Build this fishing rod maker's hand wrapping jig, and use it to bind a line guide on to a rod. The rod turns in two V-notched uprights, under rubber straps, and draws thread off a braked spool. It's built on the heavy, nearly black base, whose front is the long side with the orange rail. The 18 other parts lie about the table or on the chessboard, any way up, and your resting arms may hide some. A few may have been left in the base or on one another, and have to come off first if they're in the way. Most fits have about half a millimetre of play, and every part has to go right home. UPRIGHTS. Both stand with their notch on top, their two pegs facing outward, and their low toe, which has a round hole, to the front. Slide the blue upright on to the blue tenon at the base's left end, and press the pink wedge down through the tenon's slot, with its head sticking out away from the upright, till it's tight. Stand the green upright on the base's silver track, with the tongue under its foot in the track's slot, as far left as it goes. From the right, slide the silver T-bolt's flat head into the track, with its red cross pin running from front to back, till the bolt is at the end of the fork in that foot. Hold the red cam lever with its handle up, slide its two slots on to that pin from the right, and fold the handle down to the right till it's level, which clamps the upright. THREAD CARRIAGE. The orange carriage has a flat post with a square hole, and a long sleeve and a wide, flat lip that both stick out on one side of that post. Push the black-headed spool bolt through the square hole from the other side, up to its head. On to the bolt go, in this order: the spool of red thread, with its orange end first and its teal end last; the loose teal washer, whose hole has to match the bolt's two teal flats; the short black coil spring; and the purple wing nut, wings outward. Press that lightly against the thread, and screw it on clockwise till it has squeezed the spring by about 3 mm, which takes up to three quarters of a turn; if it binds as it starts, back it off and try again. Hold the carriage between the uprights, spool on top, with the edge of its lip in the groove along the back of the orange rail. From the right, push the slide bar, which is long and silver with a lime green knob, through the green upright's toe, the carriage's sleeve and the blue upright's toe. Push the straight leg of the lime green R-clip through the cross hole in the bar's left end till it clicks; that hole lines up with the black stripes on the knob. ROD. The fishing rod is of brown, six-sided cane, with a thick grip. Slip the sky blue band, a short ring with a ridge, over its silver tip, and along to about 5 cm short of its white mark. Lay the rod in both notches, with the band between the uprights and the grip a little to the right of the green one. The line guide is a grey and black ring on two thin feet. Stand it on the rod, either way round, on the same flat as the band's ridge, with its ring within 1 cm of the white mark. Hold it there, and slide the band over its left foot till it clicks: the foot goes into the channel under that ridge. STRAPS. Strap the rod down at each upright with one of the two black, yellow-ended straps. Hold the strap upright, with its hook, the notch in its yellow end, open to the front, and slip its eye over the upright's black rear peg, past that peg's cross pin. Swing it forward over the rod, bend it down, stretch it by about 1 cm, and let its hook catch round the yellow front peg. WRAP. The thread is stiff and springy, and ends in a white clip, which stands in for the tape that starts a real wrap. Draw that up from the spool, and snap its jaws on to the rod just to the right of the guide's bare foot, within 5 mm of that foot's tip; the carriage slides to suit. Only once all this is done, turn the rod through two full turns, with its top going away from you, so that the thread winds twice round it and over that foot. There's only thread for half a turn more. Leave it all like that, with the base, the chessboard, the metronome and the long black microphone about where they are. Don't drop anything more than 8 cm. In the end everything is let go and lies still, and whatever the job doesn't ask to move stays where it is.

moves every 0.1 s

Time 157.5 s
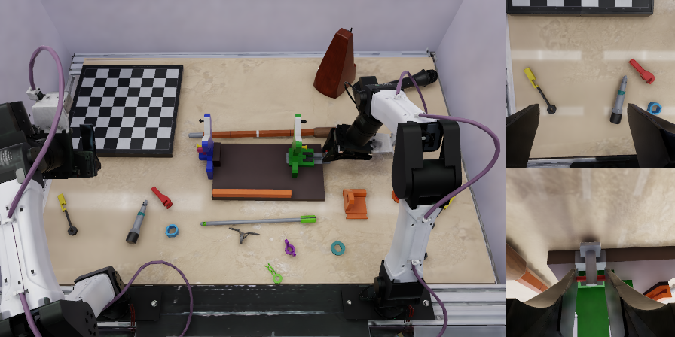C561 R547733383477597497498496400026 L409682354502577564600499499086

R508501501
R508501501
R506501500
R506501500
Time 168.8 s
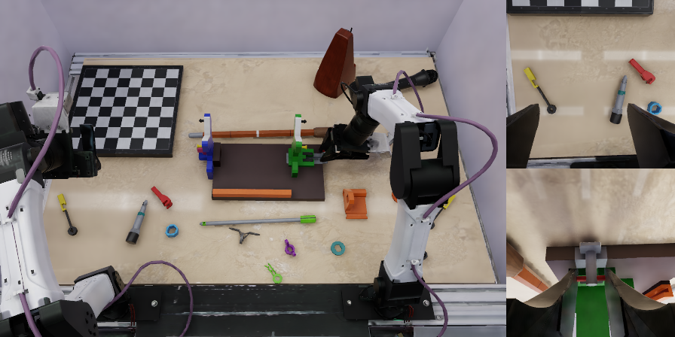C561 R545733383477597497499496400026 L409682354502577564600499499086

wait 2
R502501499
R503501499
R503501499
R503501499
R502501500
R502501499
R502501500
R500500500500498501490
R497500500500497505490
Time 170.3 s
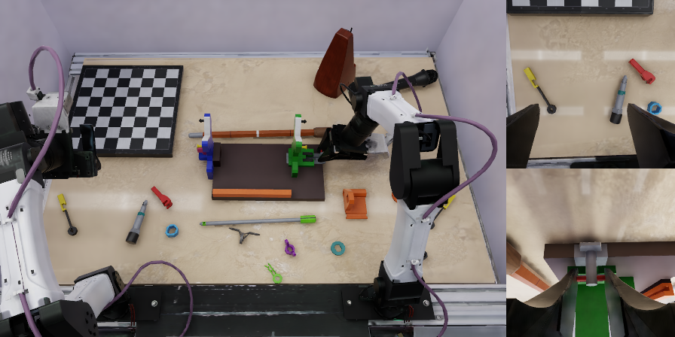C561 R544733383475597497499497400026 L409682354502577564600499499086

R490499501499500506490
R489499500500497505490
R489500500500497502490
R488500500500498499490
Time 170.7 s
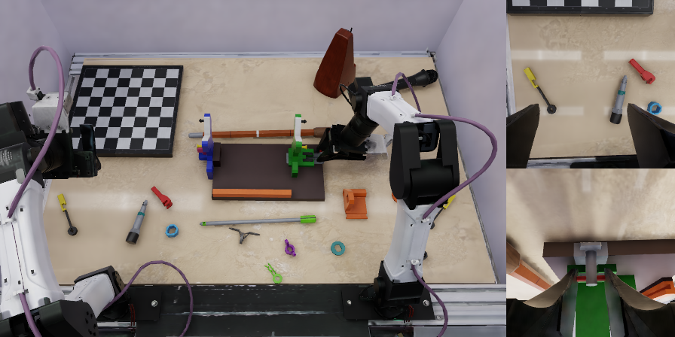C561 R543733383473596497499497400026 L409682354502577564600499499086

R489500501500499501490
R493500501499501502490
R496499502499502503490
R496499501499502503490
R497500501
R497500501
R497500501
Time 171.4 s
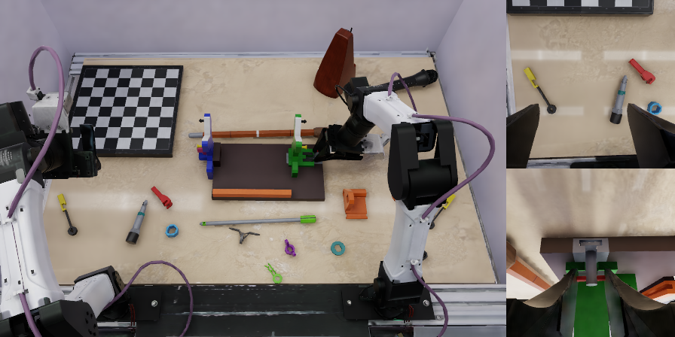C561 R541733383473596498500497400026 L409682354502577564600499499086

R497500501
R497500501
R497500501
R496500501
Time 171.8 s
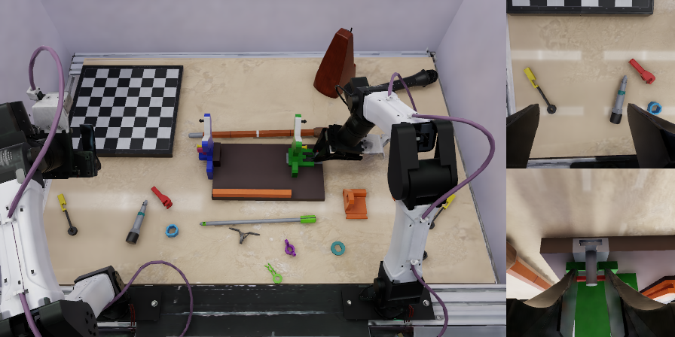C561 R541733383473596497499497400026 L409682354502577564600499499086

R496500501
R497500500
R497500501
R497500501
R496500500500497502490
R496500499500496503490
R495500499500498501490
R495501500500500498490
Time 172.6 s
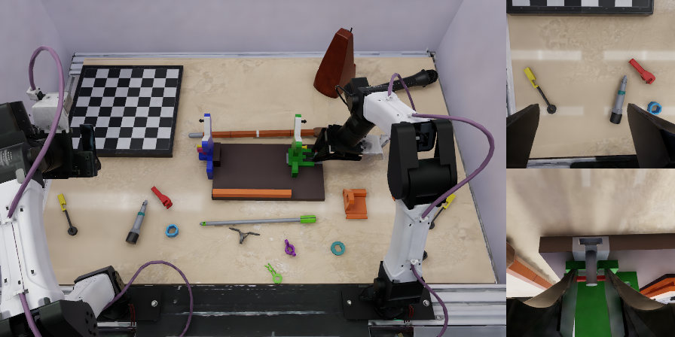C561 R540733383471596497499497400026 L409682354502577564600499499086

R494500500500502500490
R493499501500502503490
R491499500500499503490
R488499499500496503490
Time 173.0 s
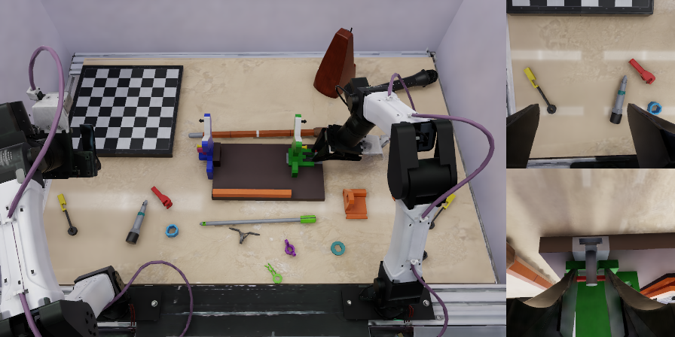C561 R540733383471596497498496400026 L409682354502577564600499499086

R487500499500496501490
R486501500500497498490
R487500500500498500490
R488500501500499501490
R489500500
R489500500
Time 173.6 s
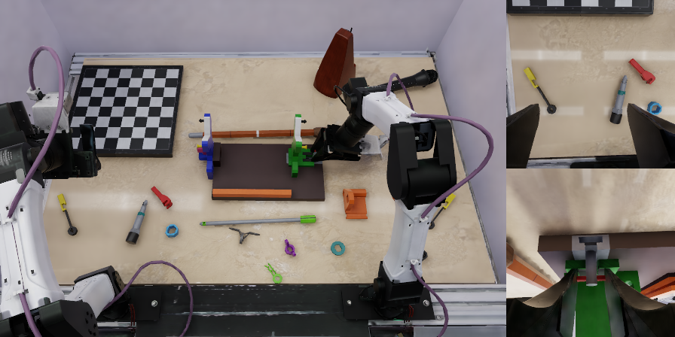C561 R539733383471596497498496400027 L409682354502577564600499499086

R490500500
R490500500
R491500500
R492500500
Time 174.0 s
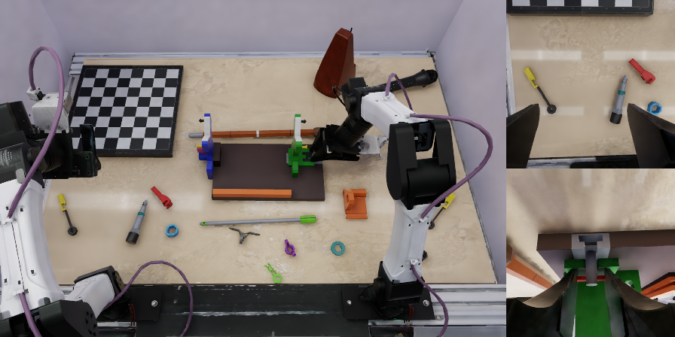C561 R539733383471596497498496400027 L409682354502577564600499499086

R493500500
R493500501
R494500501
R494500500
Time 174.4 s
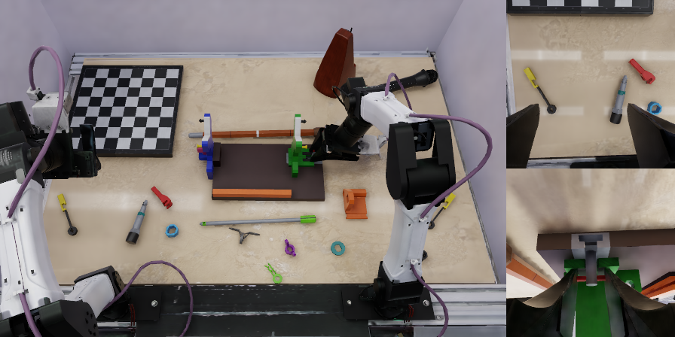C561 R539733383471596497497496400027 L409682354502577564600499499086

R494500500
R494500501
R494500500
R495500500
R495500501
R494500500
R494500500
R495500501
R495500500501496502490
R496500499501494502490
R494500499501496501490
R491501500501498499490
R491500500501500502490
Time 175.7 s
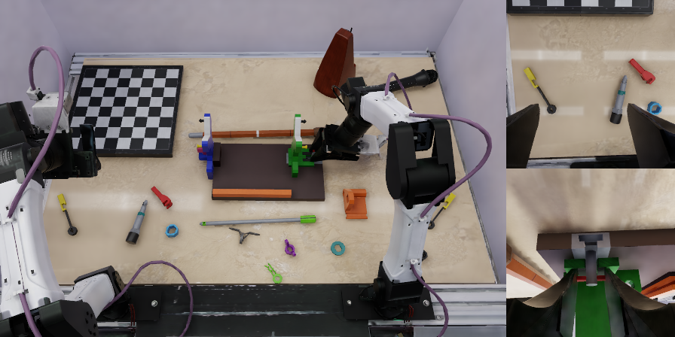C561 R539733383471596496498496400027 L409682354502577564600499499086

R490499501501501504490
R487499500501498505490
R484499499501495505490
R483500499501495502490
R482501499501495500490
R483500500501497501490
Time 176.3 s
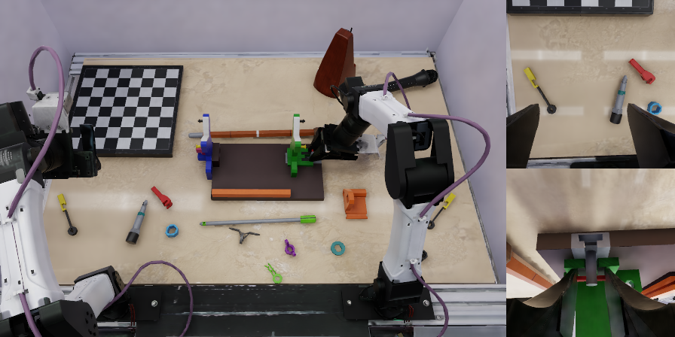C561 R537733384472596497498496400027 L409682354502577564600499499086

R486500499501498503490
R490500498500499503490
R491500498500499503490
R491500498500499503490
R491500498500498503490
R491500498500498503490
R492500498500498503490
R491500498500498503490
R491500498500498503490
R491500498500498503490
R491500498500498503490
R491500498500498503490
R491500498500498503490
R491500498500498503490
R495500499500495502490
R499501500500492501490
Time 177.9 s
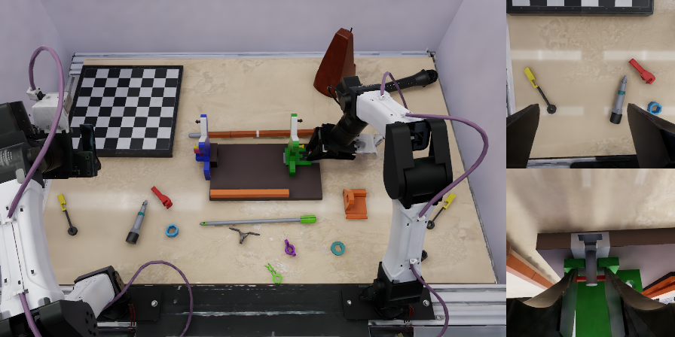C561 R536733384472596497498496400027 L409682354502577564600499499086

R497501501500495500490
R494501500501499498490
R493500501501501502490
R492500501501502505490
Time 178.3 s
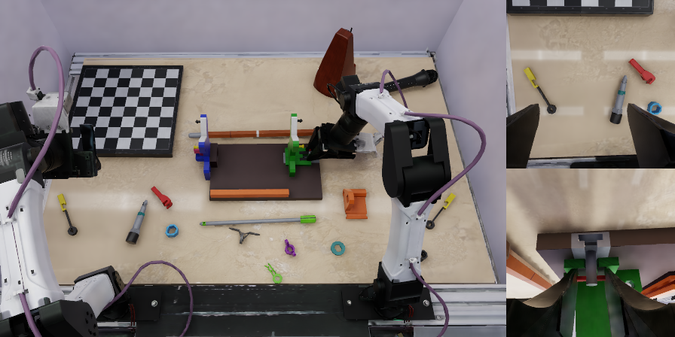C561 R536733384472596495500495400027 L409682354502577564600499499086

R489500500502498506490
R486500499502495506490
R485500499502495503490
R484501500502495499490
R485500500502497501490
R486500501501499503490
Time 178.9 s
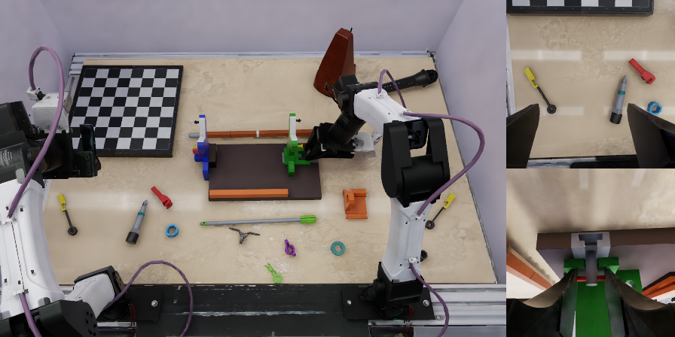C561 R535733384473596496500496400027 L409682354502577564600499499086

R489500500501499504490
R490500499501499504490
R490500499501499504490
R490500499501499504490
R490500499501499504490
R490500499501499504490
R490500499501499504490
R490500499501499504490
R490500499501499504490
R490500499501499504490
R490500499501499504490
R490500499501499504490
R490500499501499504490
R495500500501496503490
R500500500501493502490
R500500500501493502490
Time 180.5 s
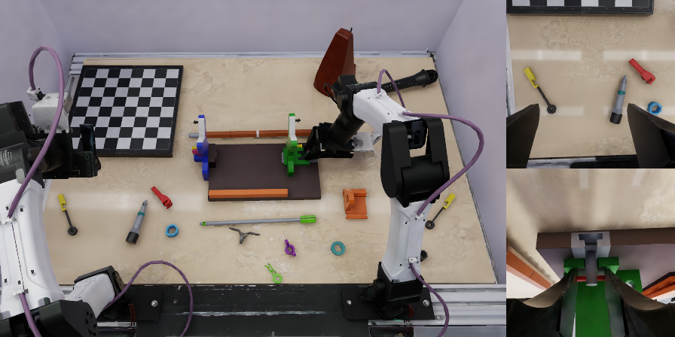C561 R535733384473596496501496400027 L409682354502577564600499499086

R497501500500497500490
R494501500500502498490
R493500501500504503490
R492499501500505507490
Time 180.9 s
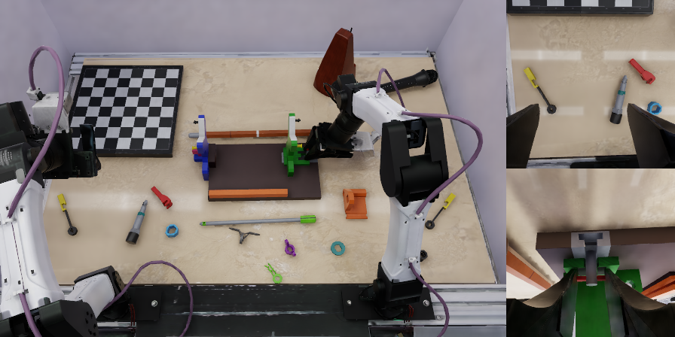C561 R535733384473596495500495400027 L409682354502577564600499499086

R490499500501499507490
R487499499502494508490
R487500499502494503490
R486501499502495499490
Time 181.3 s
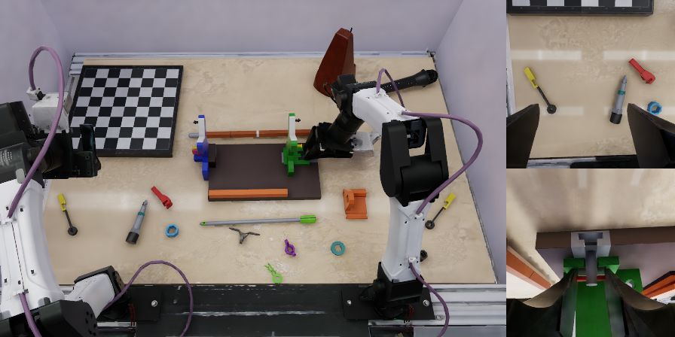C561 R535733384472596495501495400027 L409682354502577564600499499086

R487500500501498501490
R488500501501499504490
R491500501501500504490
R493500500500500504490
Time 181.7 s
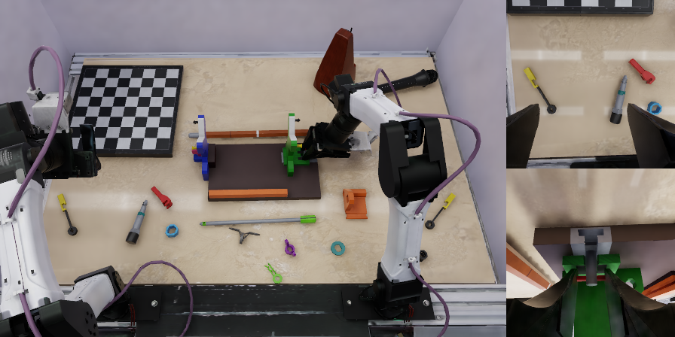C561 R533733384473596495502496400027 L409682354502577564600499499086

R493500500500500504490
R493500500500500504490
R493500500500500504490
R493500500500500504490
R493500500501500504490
R493500500500500504490
R493500500500500504490
R493500500500500504490
R493500500500500504490
R493500500501500504490
R493500500500500504490
R496500500501498503490
R499500500501497503490
R496501499501499502490
R494501500501501501490
R494500500501502503490
R493500501501503506490
R491500500501499506490
R489499499502496506490
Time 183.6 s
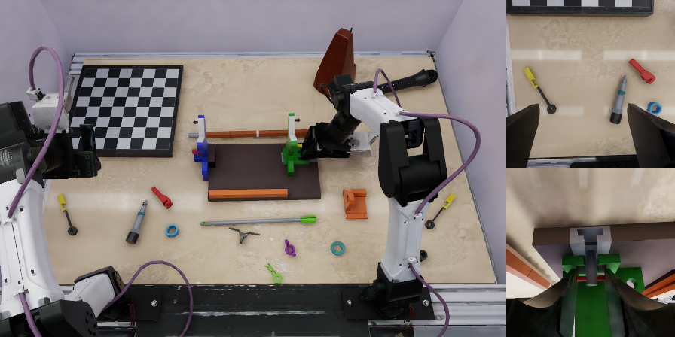C561 R533733384472596495500495400027 L409682354502577564600499499086

R489500499502496503490
R489501499502497501490
R489500500502498502490
R490500500502499504490
R490500500502499504490
R491500500501499503490
R491500500501499503490
R491500500501499503490
R491500500502499503490
R491500500502499503490
R492500500502499503490
R492500500502499503490
R492500500502499503490
R492500500501499503490
R492500500501499503490
R492500500501499503490
R492500500502499503490
R492500500502499503490
R493500500501499503490
R493500500501499503490
R493500500501499503490
R493500500501499503490
R493500500501499503490
R496500500502497504490
R499500499502496504490
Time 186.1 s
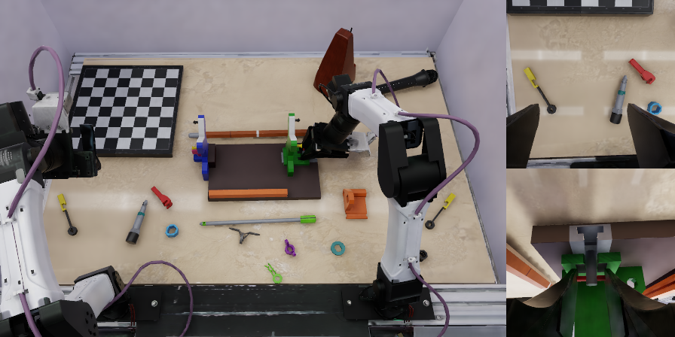C561 R532733384472596495501495400027 L409682354502577564600499499086

R498500499502496504490
R497501499501498502490
R496501499501501501490
R495500500501502503490
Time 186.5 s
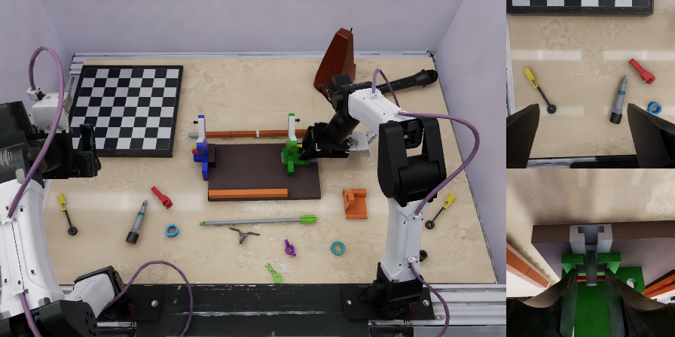C561 R532733384472596496501496400027 L409682354502577564600499499086

R495500500501503506490
R494500500501500506490
R493500499501497506490
R493500499502496503490
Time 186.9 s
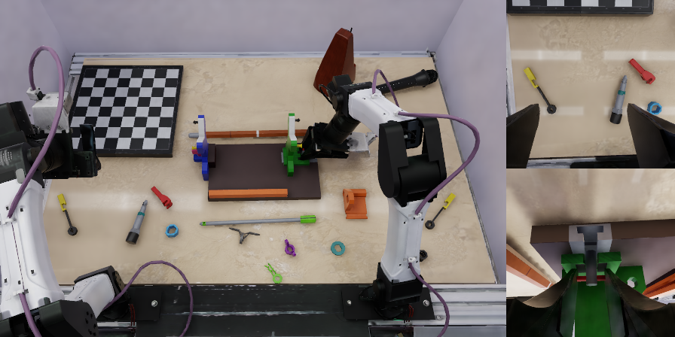C561 R532733384471596495500495400027 L409682354502577564600499499086

R492501499502497500490
R493500499501498502490
R493500500501499503490
R494500500501499503490
R494500500501499503490
R494500500501499503490
R494500500501499503490
R493500500501499503490
R494500500501499503490
R494500500501499503490
R494500500501499503490
R494500500501499503490
R494500500501499503490
R494500500501499503490
R494500500501499503490
R494500500501499503490
R497500500501500501490 L509509506498503497460
R500501501500500500490 L518518512495505493460
R500501500500500500514 L517517512495505493460
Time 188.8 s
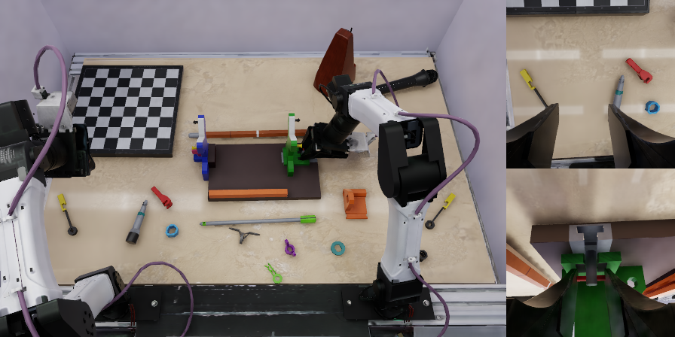C561 R532733384471596495501495400027 L411683355503577563600498497047

R500500500500500500508 L512515509496503494460
R501501501500500499506 L505507504499501496460
R515506501500502493500 L504502502501500497473
R519507502500502492500 L504502502501500497495
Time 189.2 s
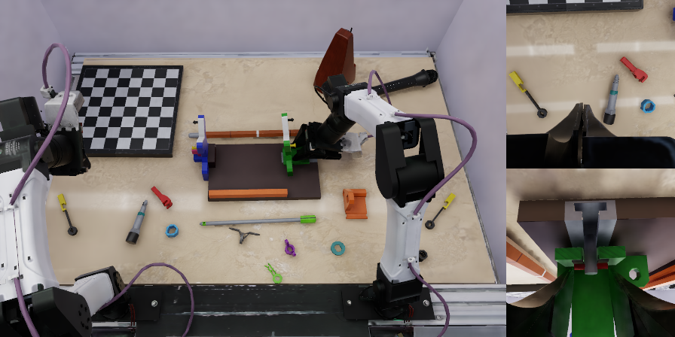C561 R527731384465593495503496400035 L413686356508580560600495495000

R519507501500502492500 L503502502
R519507501500502492500 L503502501
R518507501500502492500 L502501501
R518503500500501493500 L511510507497503496500
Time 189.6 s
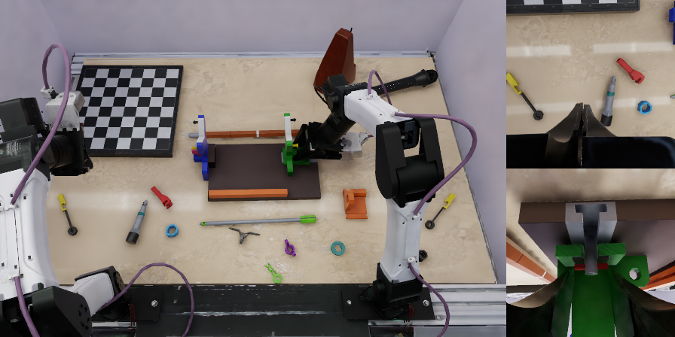C561 R527731384466594496503496400035 L414687357509579560600492495000

R519498500500501493500 L519519513494506492500
R517494500500501495500 L524525517492508490500
R516488499500500496500 L528532519490510488500
R516481500501500496500 L529531519490510488500
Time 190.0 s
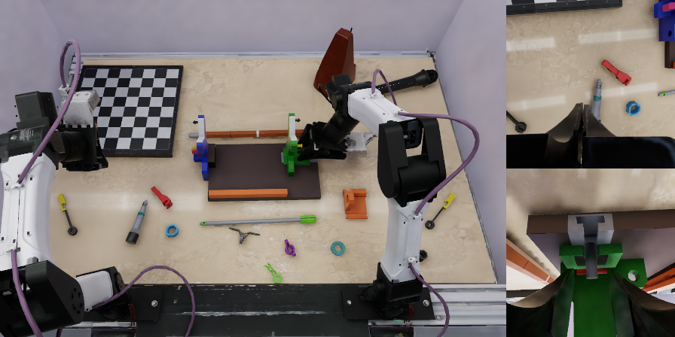C561 R530731384467594495501495400035 L420694361521583552598482488000

R516478501501500496500 L529527519492510488500
R516476500501499496500 L530527520492510488500
R515475499502499497500 L530528521492509487500
R514475497502499497500 L530527521492509487500
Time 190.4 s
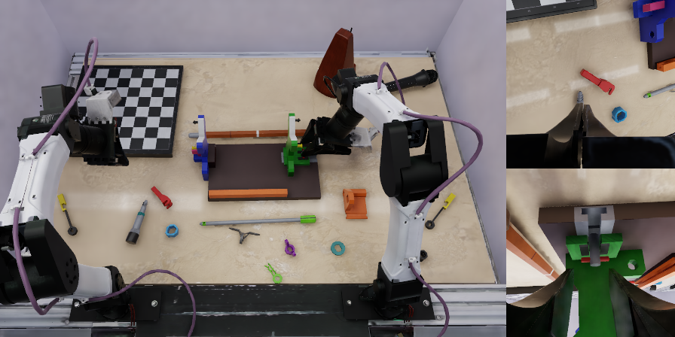C561 R533728385468595494501494400035 L429703367536584541593469482000

R512479497502499497500 L531527522492510487500
R510481498502499497500 L531525523493510487500
R508484499503499497500 L531520524494511487500
R507486499503500497500 L531517527495511487500
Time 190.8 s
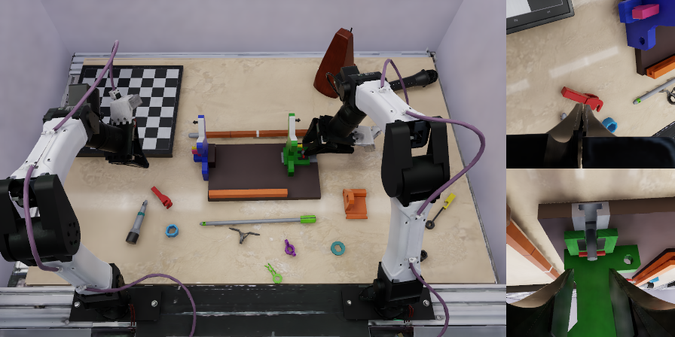C561 R534726385468595493502494400035 L436714371547583529588457479000

R507487499503500497500 L532516528495511486500
R507487499503500497500 L531516526495511486500
R507488500503500498500 L531517523494511486500
R505492500 L529515519495510487500
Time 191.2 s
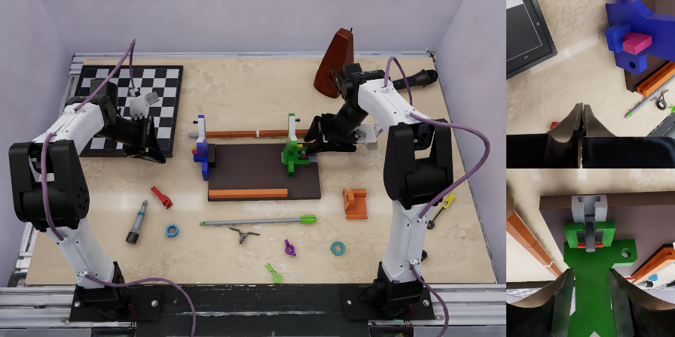C561 R535723385469595496502496400035 L445723379561578517579444476000

R503498501 L527511516496510488500
R501502500 L523508513497510489500
R499503500 L517502509499508492500
R499503500 L514501505498507493500
